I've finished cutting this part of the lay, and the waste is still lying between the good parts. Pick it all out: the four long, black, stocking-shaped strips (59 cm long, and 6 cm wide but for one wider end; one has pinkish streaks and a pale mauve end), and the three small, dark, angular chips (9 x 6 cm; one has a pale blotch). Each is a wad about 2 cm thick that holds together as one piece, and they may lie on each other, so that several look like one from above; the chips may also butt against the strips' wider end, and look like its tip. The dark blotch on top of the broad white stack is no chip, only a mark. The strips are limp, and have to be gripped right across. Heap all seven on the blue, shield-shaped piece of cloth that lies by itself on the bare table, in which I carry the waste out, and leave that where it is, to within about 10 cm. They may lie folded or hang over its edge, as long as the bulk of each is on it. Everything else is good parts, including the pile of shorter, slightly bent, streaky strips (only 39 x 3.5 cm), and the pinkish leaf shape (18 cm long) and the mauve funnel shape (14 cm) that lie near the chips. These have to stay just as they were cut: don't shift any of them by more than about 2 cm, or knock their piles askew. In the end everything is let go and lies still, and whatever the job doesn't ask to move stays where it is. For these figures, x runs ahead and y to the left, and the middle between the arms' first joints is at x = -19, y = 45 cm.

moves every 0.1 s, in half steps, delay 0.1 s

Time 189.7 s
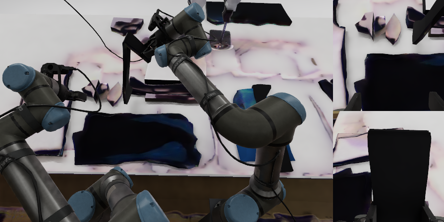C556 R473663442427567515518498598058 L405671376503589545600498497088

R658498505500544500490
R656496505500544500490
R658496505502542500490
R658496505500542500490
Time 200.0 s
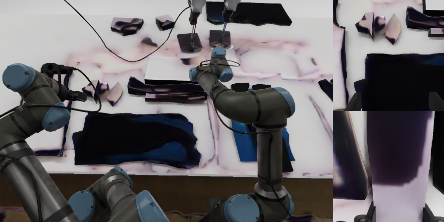C556 R572766466500600500507500600059 L405671376503589545600498497088

R502500500500500500476
hold
hold
hold
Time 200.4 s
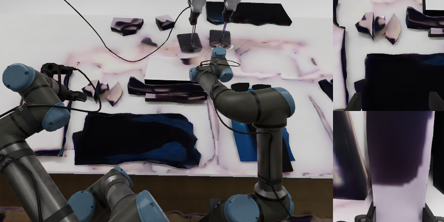C556 R572766466500600500507500600059 L405671376503589545600498497088

hold
R496472500
R490446500
R462402504500502508490
R440378509503500514490
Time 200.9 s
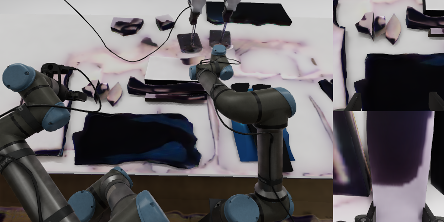C556 R571761466499600500508500600058 L405671376503589545600498497088

R416362510503500520490
R408362512503500520490
R394366513503500526490
R388372513503500528490
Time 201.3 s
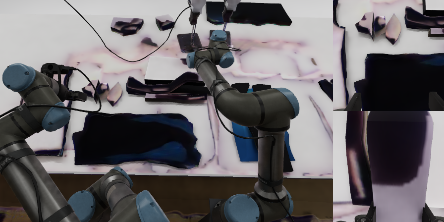C556 R556738468487599501508500600058 L405671376503589545600498497088

R378382512503500530490
R376386514503500532490
R370390514506500534490
R369394514504500534490
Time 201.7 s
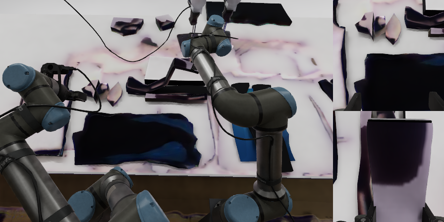C556 R534717470468595503508499600058 L405671376503589545600498497088

R365404514504500534490
R363408514504500534490
R359410514504500534490
R359412514504500534490
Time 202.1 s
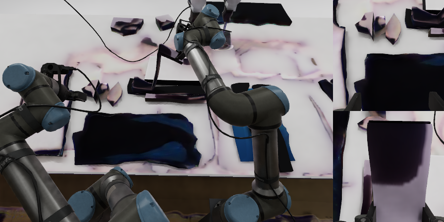C556 R509699473449586505508499600058 L405671376503589545600498497088

R359412516504500534490
R359412514503500532490
R365404514503500526490
R370400514503500524490
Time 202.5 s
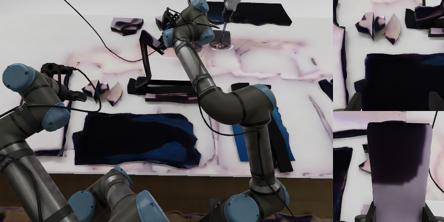C556 R484683476432573507508498600058 L405671376503589545600498497088

R438396507501508514490
R500400500500518508490
R590436490500530500490
R636464488502536502490
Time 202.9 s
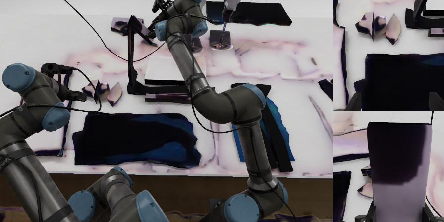C556 R474666477427567513516498599058 L405671376503589545600498497088

R667494482500540500490
R665490484500540502490
R663492485500540500490
R665490484502540500490
